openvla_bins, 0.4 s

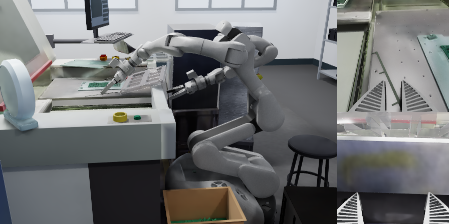R 7 -109 2149, -93 36 2, -12 -37 92, 119. L -389 -124 2036, -72 66 22, -2 -34 94, 28. Camera 599, 0 -94 -34

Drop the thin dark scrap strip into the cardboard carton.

128 128 128 128 128 128 253 128 123 126 128 128 128 59
